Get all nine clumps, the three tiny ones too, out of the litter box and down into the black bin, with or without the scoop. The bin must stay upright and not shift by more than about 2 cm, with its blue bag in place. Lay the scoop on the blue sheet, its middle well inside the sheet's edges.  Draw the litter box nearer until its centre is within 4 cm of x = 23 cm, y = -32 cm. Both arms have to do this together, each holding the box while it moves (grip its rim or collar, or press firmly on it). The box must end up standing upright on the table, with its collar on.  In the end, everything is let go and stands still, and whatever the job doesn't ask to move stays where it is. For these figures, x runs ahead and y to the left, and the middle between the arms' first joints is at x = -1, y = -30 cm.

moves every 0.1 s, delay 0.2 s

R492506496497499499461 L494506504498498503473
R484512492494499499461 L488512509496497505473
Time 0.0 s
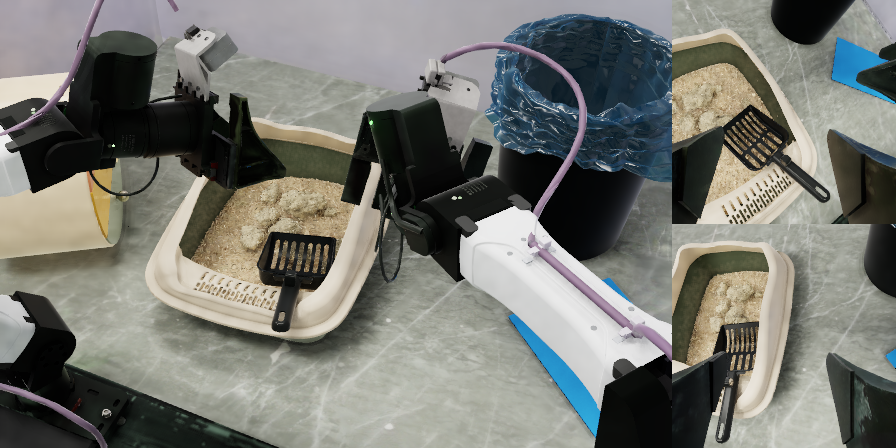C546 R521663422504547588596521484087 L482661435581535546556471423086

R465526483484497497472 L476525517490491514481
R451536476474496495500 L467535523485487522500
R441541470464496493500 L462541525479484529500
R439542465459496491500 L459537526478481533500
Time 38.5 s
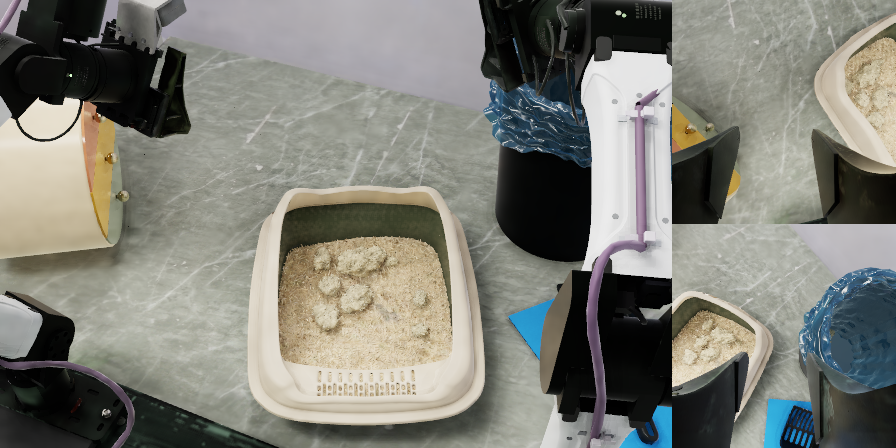C546 R543638433458555572580485558052 L452659451549560563580498440060

R466596473475463475500
R473602477475464473500
R482610482473466470500
R488613481473467469500
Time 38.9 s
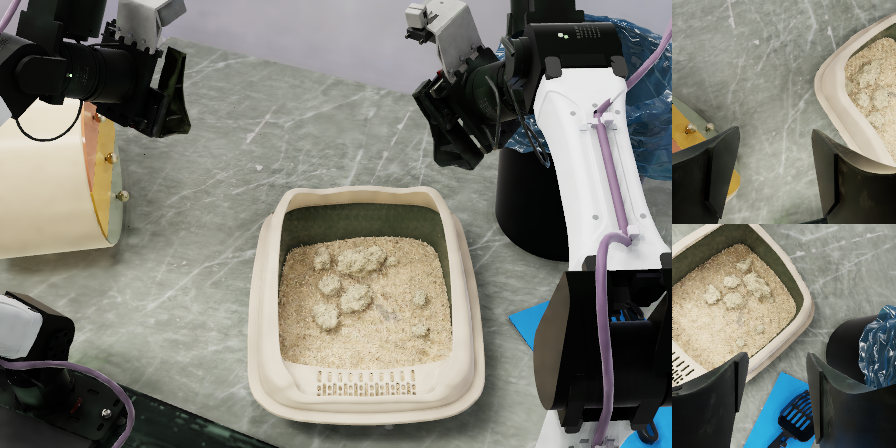C546 R532657425452573548555483582052 L452659451549560563580498440060

R495609481476470468500
R500605479478472468500
R504593480482476471500
R506583484486480474500
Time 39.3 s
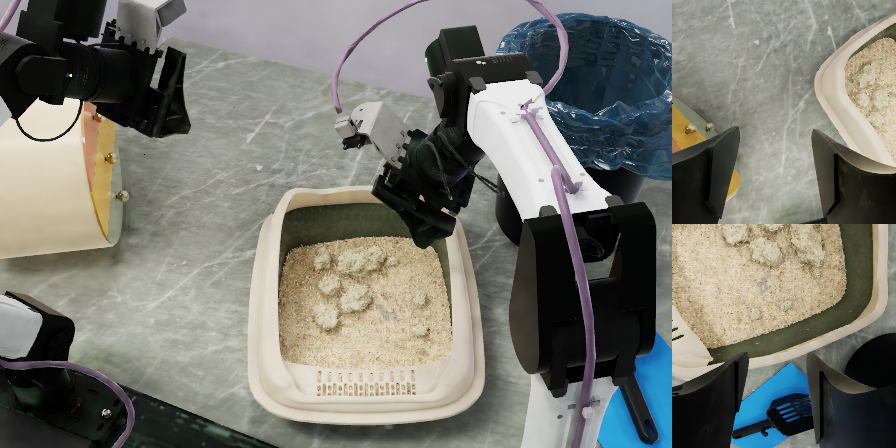C546 R527689418469594513521493598052 L452659451549560563580498440060

R507565489490486480500
R507552492492490484500
R505535496494493490500
R504526497495496493500
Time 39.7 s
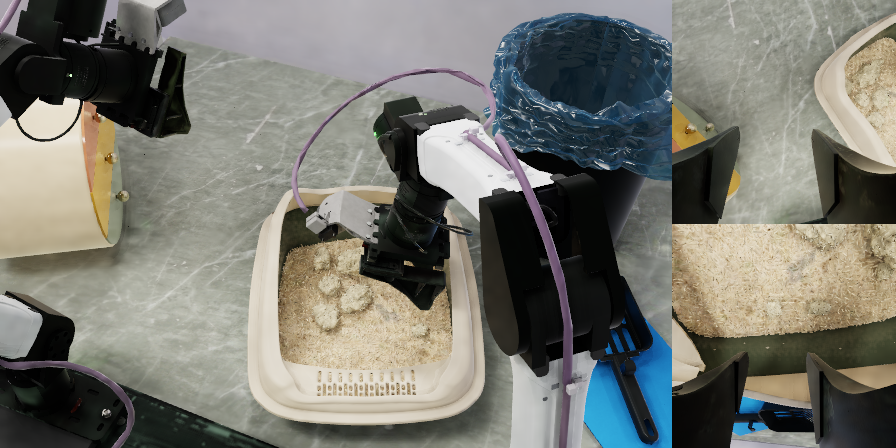C546 R528704415485599504508497600052 L452659451549560563580498440060

R503521495494497495500
R502520493493497496500
R501520491492497497500
R501520490492497497500
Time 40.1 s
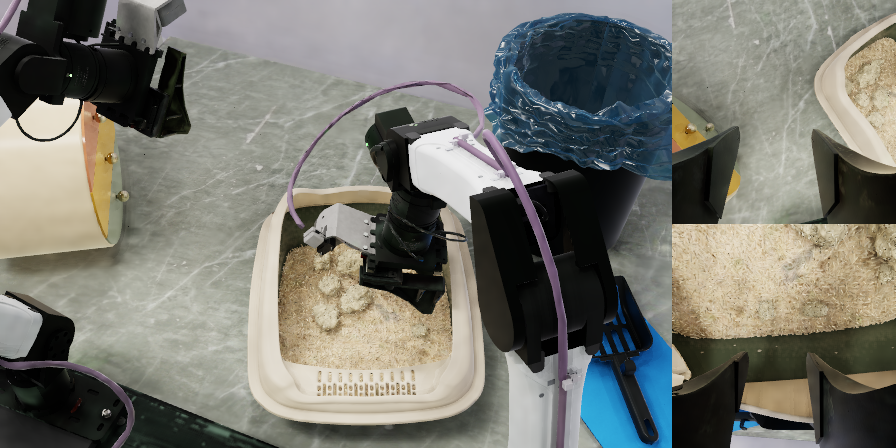C546 R529705416488599506506495600052 L452659451549560563580498440060

R501518490492498497500
R501512492494499498500
R501504495497500499500
R501499498
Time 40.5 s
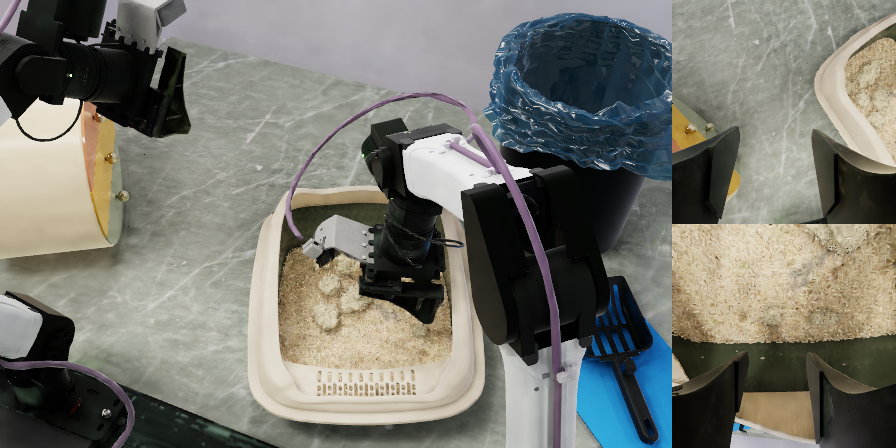C546 R529710415491600500504501600052 L452659451549560563580498440060

R501498499
R501498499
R501498499
R501498499
R501498499
R500498500
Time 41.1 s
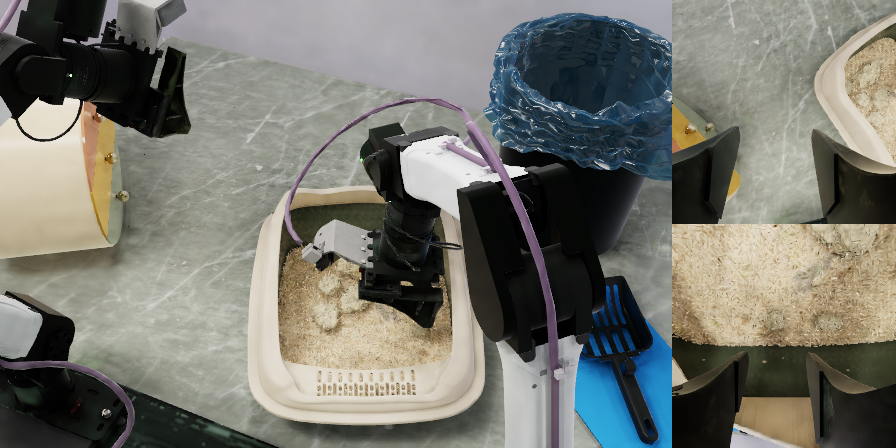C546 R529711414491600499503501600052 L452659451549560563580498440060

R500498500
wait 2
R499504500501500500492
R499510499501500500492
R498522499501500501494
R496531501
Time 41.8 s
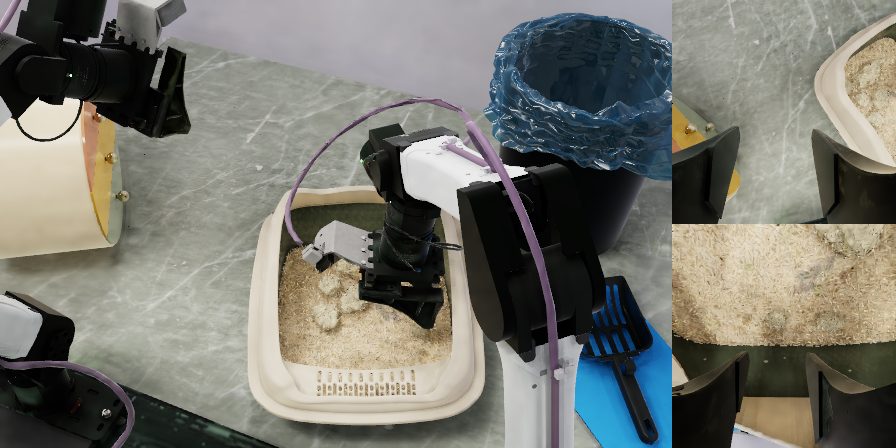C546 R529712413492600497503503600045 L452659451549560563580498440060

R495530505503500501500
R493528508503500501500
R493523509503500501500
R494520508
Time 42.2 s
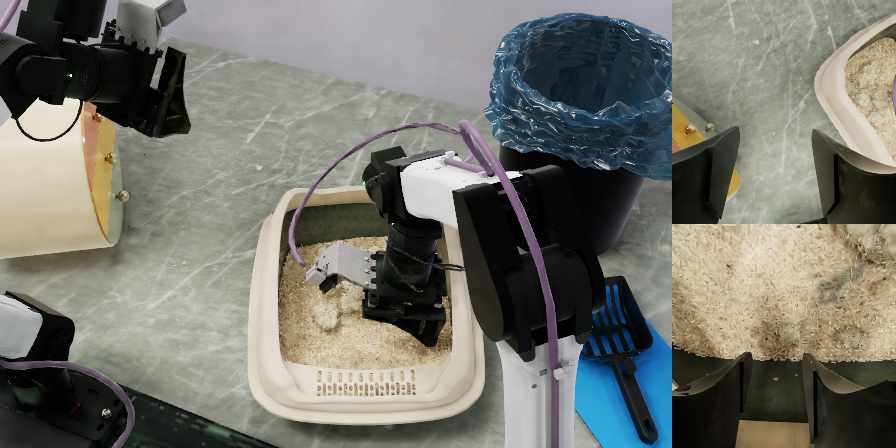C546 R530718411492600497503503600045 L452659451549560563580498440060

R496514506
R496510505
R497508504
R497508503
